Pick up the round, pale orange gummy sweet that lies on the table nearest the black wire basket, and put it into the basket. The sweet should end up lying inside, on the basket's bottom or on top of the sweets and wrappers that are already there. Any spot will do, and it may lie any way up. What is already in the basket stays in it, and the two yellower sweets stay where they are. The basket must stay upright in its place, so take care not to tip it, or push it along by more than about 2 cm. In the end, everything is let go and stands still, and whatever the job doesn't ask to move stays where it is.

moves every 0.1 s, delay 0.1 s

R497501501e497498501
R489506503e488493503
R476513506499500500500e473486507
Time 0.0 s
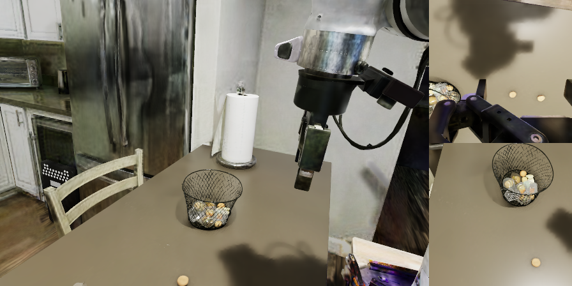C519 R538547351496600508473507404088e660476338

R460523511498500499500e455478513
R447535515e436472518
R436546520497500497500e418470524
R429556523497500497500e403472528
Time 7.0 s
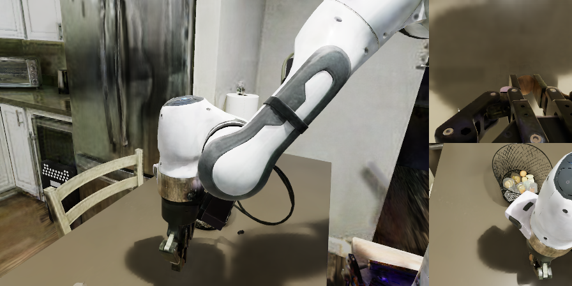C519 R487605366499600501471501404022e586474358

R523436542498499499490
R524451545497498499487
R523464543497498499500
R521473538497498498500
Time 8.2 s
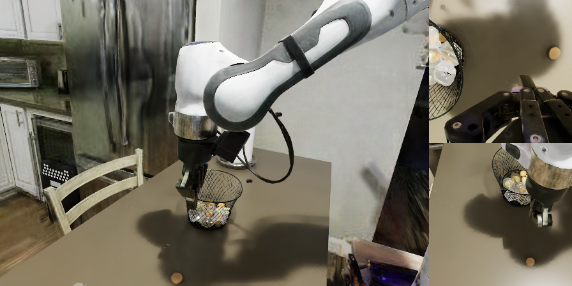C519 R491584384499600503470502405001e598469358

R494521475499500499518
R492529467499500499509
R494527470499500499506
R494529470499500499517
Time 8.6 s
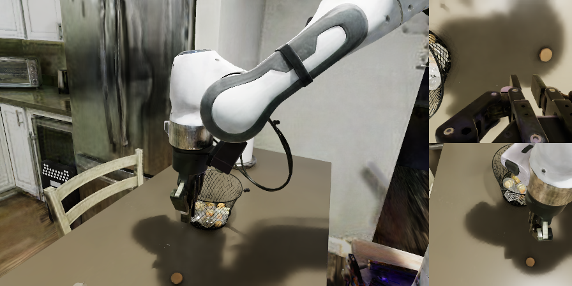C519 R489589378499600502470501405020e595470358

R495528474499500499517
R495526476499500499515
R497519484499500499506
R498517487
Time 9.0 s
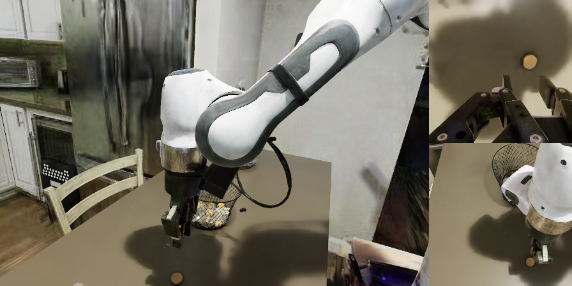C519 R487597370500600500470500405037e590472358

R498515490
R498515491
R498514491
R499512492
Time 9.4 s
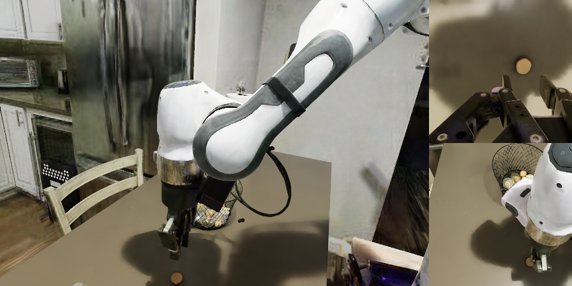C519 R486601367500600499470500405037e587473358

R500511494
R500510495
R501510496
R501510497
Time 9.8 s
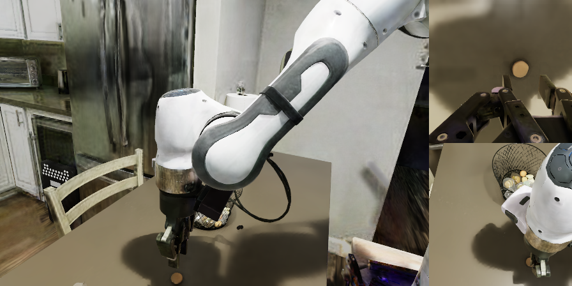C519 R486605366500600499470500405037e585474358

R501508497
R502505498
R502503498
R502501498
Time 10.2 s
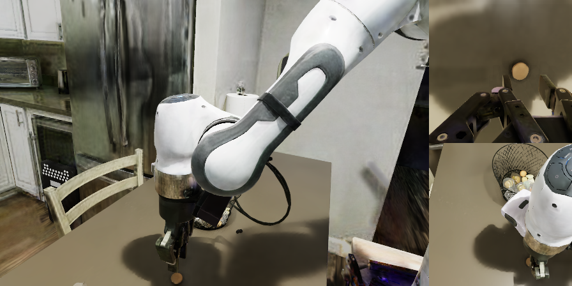C519 R486607366500600499470499405037e584475359

R502500498
R502500498
R502500498
R502500499
R502500500
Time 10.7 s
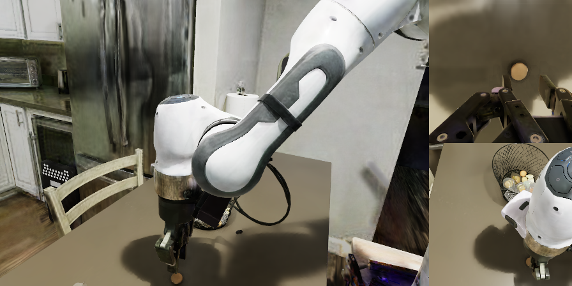C519 R486607365500600500470500405037e584475359

R502500501
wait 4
R500506502
R500513502
R500515502
R499518502
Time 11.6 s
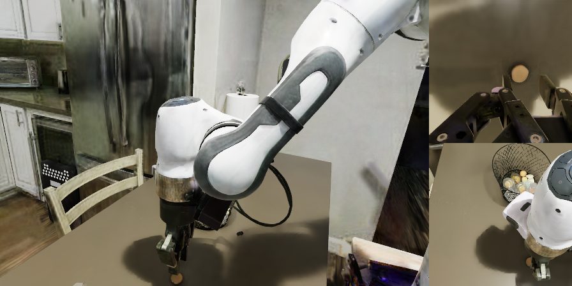C519 R486608365500600500470500405037e584475359

R498518502
R497516502
R497514502
R497513502
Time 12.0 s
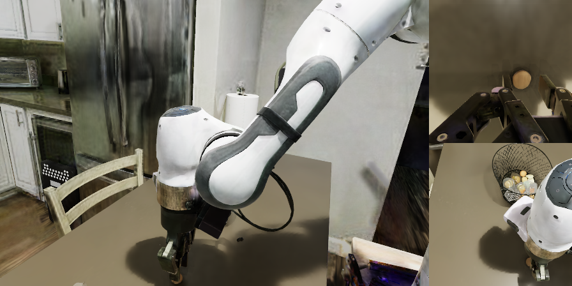C519 R487612365500600500470500405037e582476359

R497512502
R498511502
R498509502
R498508502
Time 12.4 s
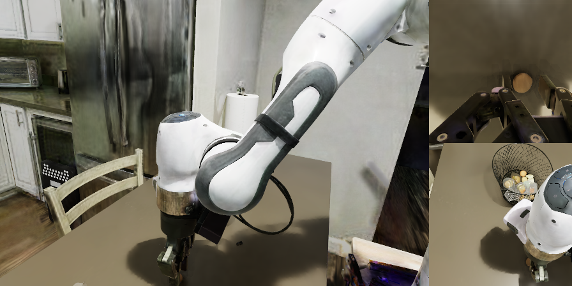C519 R487615365500600500470500405037e580477360

R498506503
R498506503
R498505503
R498505503
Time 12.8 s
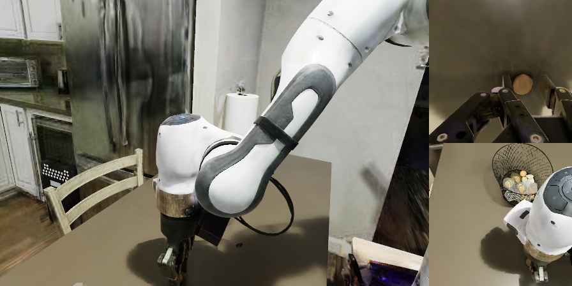C519 R487616365500600500470500405037e580478360

R498504503
R498504503
R498504502
R498503501
R497501500
R497500500
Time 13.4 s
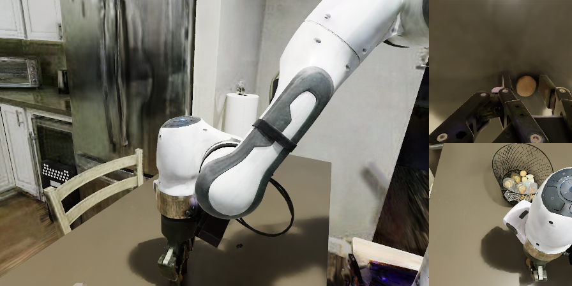C519 R487617365500600500470500405037e579478360

R497499500
R498499500
hold
hold
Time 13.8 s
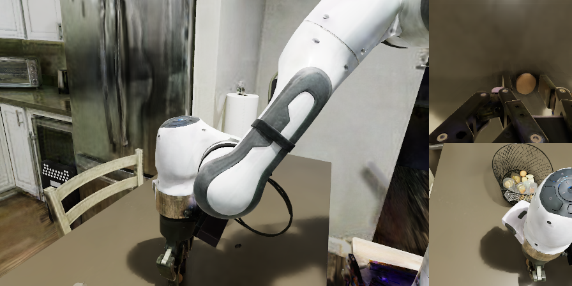C519 R486617366500600500470500405037e578478360

hold
hold
R501500499500500500462
R501500499500500500462
R501500499500500500465
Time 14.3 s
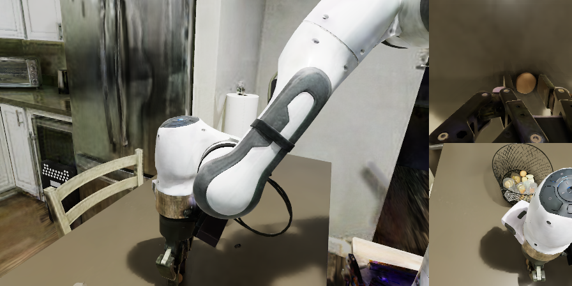C519 R486617366500600500470500405030e578478360

R501500500500500500475
R501500500500500499478
R501500500500500500479
R501500499500500500479
R501499499
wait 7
R501490500
R501480500
R502462503
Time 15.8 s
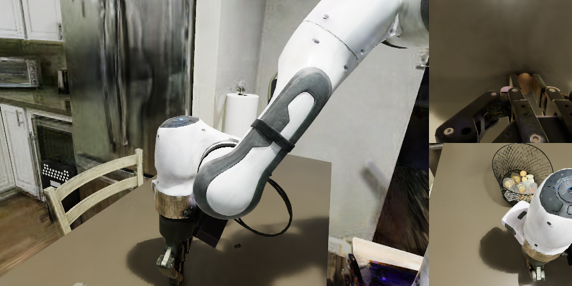C519 R486616365500600500470500405021e579478360

R503447506
R505435514
R508430521
R513434533
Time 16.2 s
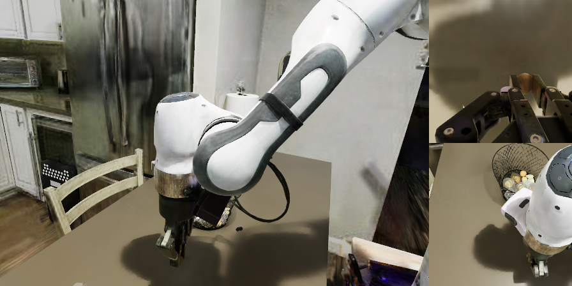C519 R486603367500600502469502405021e586474358

R516440543497499500490
R517454546497498500490
R516466545496498500490
R514475541496498500490
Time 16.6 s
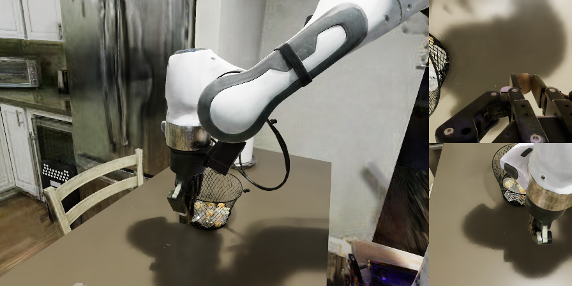C519 R489587378500600503468503405021e595470358

R513482540496498500490
R512485541497498500490
R512487540497498501490
R512490542497498501490
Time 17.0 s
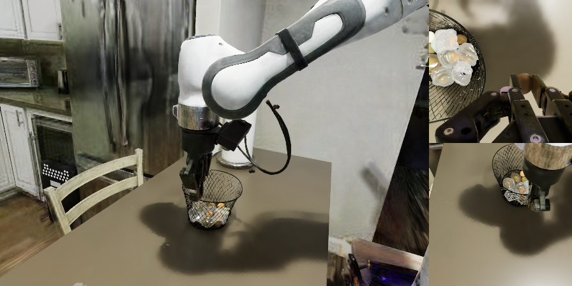C519 R494581393501600503468503405021e599469359

R512493543497498501490
R512495543497498501490
R512501543497498501490
R511507543496497501490
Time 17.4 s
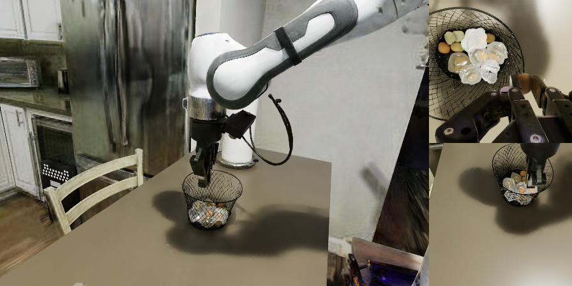C519 R498579407501600503468503405021e600469361

R509512542496497501490
R506522540497498501490
R502530538497498502490
R499534534497498502490
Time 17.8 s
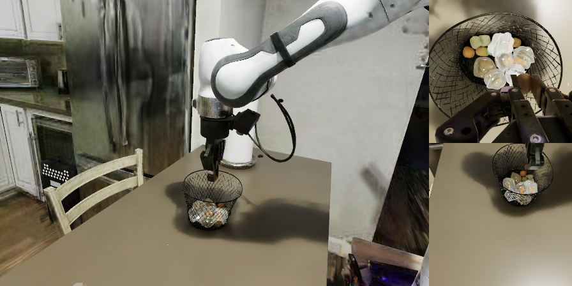C519 R503582418502600502468502405021e599470364

R497540527498498502490
R494541520498498503490
R493539515498498503490
R493534511498498503490
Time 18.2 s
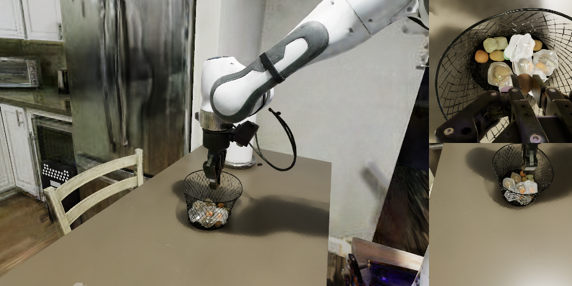C519 R505593425503600501468502405021e594472369

R494525509498498503490
R495520507498498503490
R495516506498498504490
R495514506499498504490
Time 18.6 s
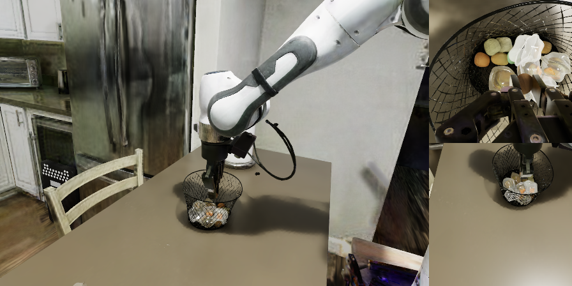C519 R504600426504600501469502405021e589475371

R496514506499498504490
R497514505499499503490
R497514504498499503490
R497514505498499503490
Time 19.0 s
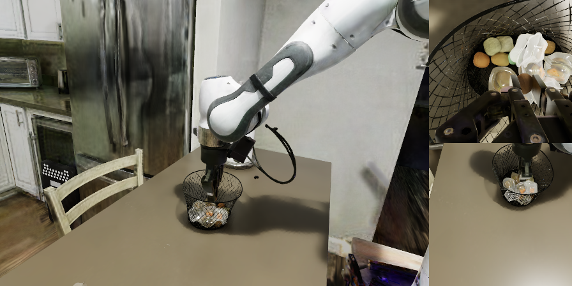C519 R504603427503600501469502405021e588475372

R497513505498499503490
R497510505499499503490
R496507505499499503490
R496504504499498504490
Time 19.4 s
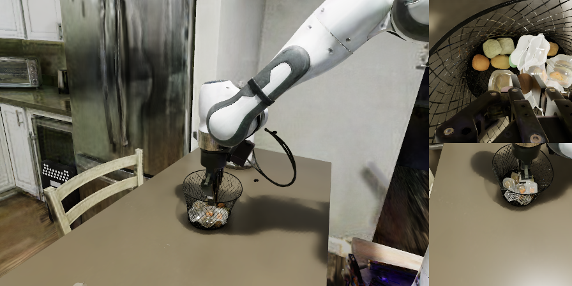C519 R504606427503600501469502405021e587476373

R497503504499498504490
R497503504499499503490
R498503504498499503490
R498503503498499503490
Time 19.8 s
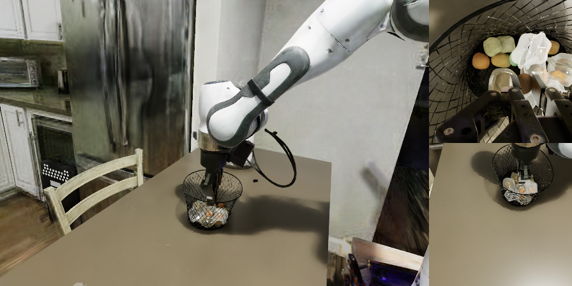C519 R503606427502600501469502405021e587476373

R498503502
R498502500
R498501498
R498500498
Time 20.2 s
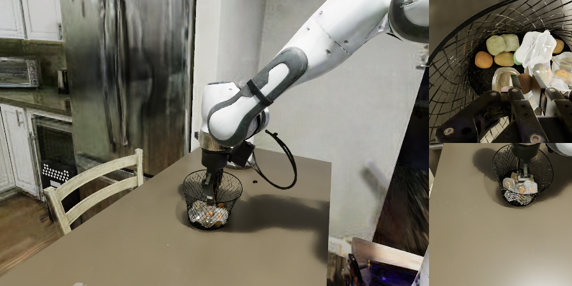C519 R503607428500600499470499405021e586477374

hold
hold
hold
hold
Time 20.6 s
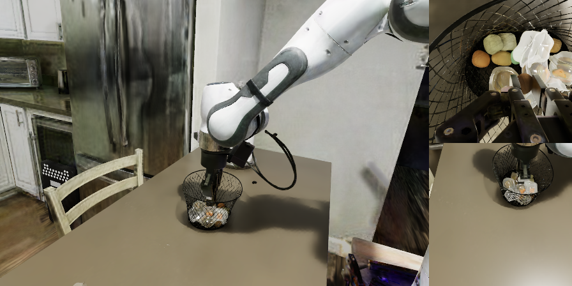C519 R503607428500600499470499405021e586477374

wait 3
R500499500501500500523
R500499500501500500523
R500499500501500499523
R501499499500500499516
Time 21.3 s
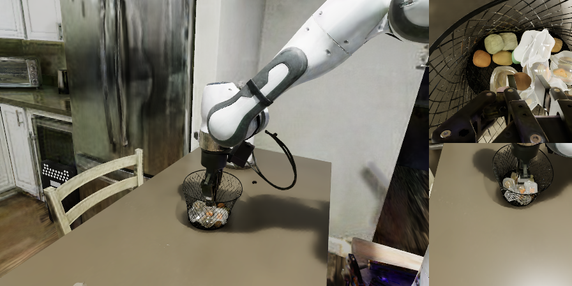C519 R503607428500600499470499405033e586477374

R501499499500500499506
hold
hold
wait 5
R500490500
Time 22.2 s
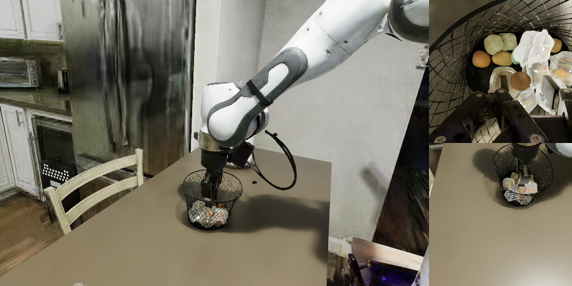C519 R503607428500600499470499405044e587477374

R500481501
R500464501501500500521
R501451501501500500521
R502442500501501500540
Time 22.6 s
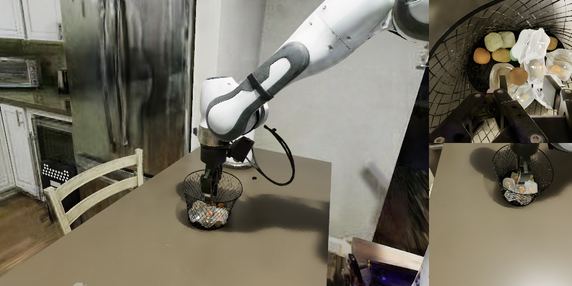C519 R503602428501600499471499404051e588475373

R502438500501501500531
R502443500501501500522
R502450500501501500513
R502469500
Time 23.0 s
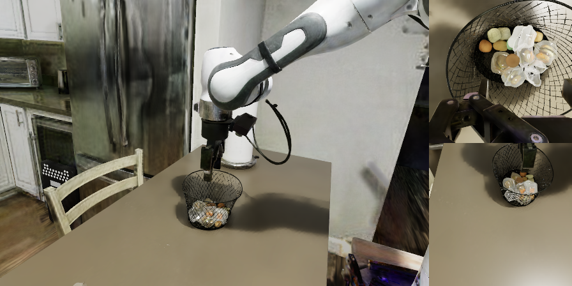C519 R503584428500600499471500404086e595472369

R501485501
R501498501
R500503501
R500504501
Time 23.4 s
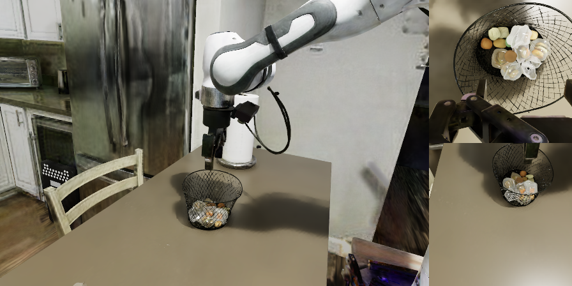C519 R503577427500600500471500404088e598470367

R500504501
R500504501
R499503501
R499502501
R499501502
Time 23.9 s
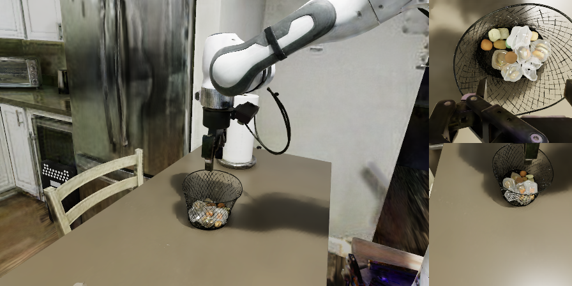C519 R503578427501600500470500405088e598470367

R499500502
R499499502
R499499501
R498499501
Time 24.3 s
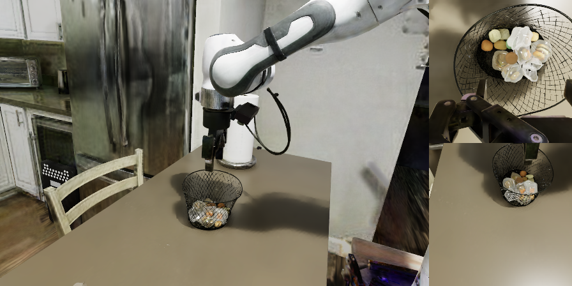C519 R503579428501600500470500405088e598471367

R498499501
R498499501
hold
hold
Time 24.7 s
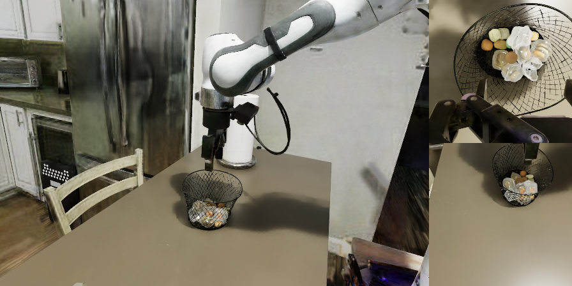C519 R503578428501600500470500405088e598471367

hold
hold
hold
hold
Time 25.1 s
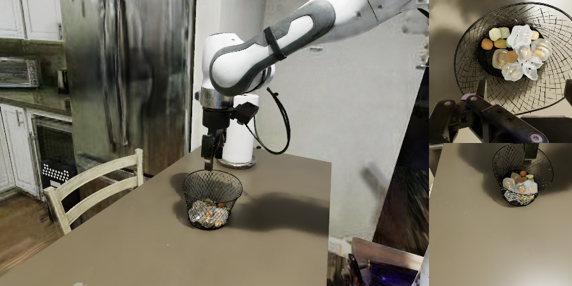C519 R503578428501600500470500405088e598471367

hold
hold
hold
hold
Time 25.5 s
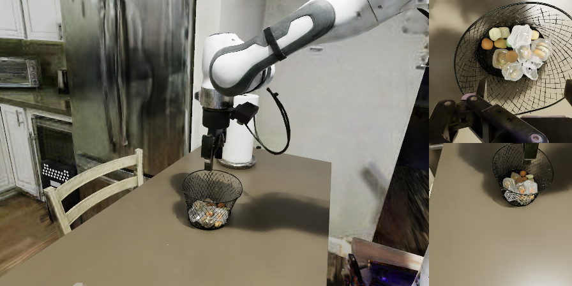C519 R503578428501600500470500405088e598471367

done
